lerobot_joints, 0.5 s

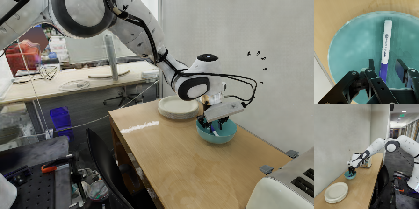R joints 9 59 -8 -80 19 155 -83, 789 37 48, 30 4 -95, -91 33 -27, 41. Camera 266 -456 514, 39 80 -46, 90 -44 -1
{"j1.pos": 9.4, "j2.pos": 58.7, "j3.pos": -8.1, "j4.pos": -80.5, "j5.pos": 19.3, "j6.pos": 155.3, "j7.pos": -82.8, "grip.pos": 46}

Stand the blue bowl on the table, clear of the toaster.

{"j1.pos": 10.1, "j2.pos": 53.8, "j3.pos": -8.7, "j4.pos": -85.0, "j5.pos": 19.1, "j6.pos": 154.8, "j7.pos": -82.7, "grip.pos": 50}
